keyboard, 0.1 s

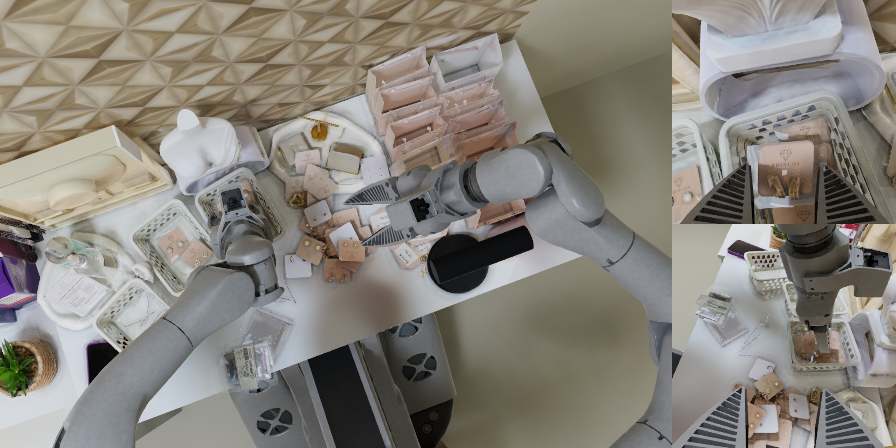R 43 1153 146, -63 77 -12, -38 -18 91, 63. L -191 1323 180, -23 90 37, 95 13 28, 57. Camera 1386, 0 99 12, 100 0 0

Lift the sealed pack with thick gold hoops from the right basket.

R> x1 L> f2 s1 x1
